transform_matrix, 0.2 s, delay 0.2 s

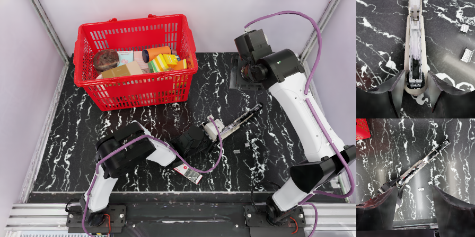R 340 -183 309, 63 -5 -78, -7 -100 0, 55. L 292 -122 29, 56 -74 -37, -81 -59 -4, 37. Camera -170 13 957, 51 1 -86, 0 -100 -1
right matrix: 0.774 -0.070 0.629 0.340 -0.052 -0.998 -0.046 -0.183 0.631 0.003 -0.776 0.309; gripper: 0.055
left matrix: 0.186 -0.809 0.558 0.292 -0.318 -0.587 -0.745 -0.122 0.930 -0.039 -0.367 0.029; gripper: 0.037

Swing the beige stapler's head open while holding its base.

left matrix: 0.202 -0.815 0.544 0.288 -0.295 -0.580 -0.760 -0.117 0.934 -0.007 -0.357 0.018; gripper: 0.000
